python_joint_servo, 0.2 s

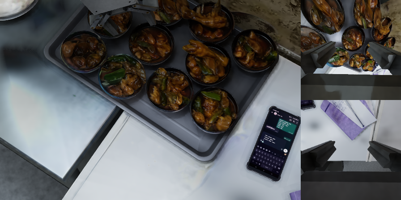R joints 131 -51 -82 -100 52 139 28, 406 -474 178, 3 1 -100, 0 -100 -1, 74. L joints 23 92 -65 -52 -34 91 -83, 641 143 134, 19 -26 -95, 61 -73 32, 74. Camera 236 -162 1043, 29 19 -94, 55 -84 0
right.servo_j([2.288, -0.896, -1.424, -1.744, 0.903, 2.426, 0.480])
right.gripper.move(0.074)
left.servo_j([0.403, 1.602, -1.142, -0.910, -0.599, 1.592, -1.457])
left.gripper.move(0.074)

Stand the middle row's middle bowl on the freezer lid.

left.servo_j([0.397, 1.606, -1.138, -0.895, -0.592, 1.579, -1.458])
